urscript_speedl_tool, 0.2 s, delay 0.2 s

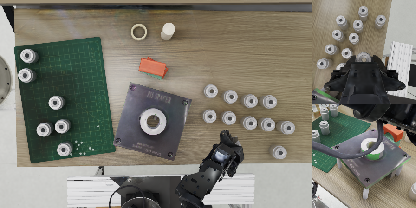R 210 741 -136, 50 86 10, 19 0 -98, 30. Camera 866, 5 100 -5, 100 -5 0

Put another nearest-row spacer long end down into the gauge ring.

speedl(in_tool([-0.089, -0.057, -0.099, -0.12, -0.07, 0.14]), a=5)
rq_move(255)
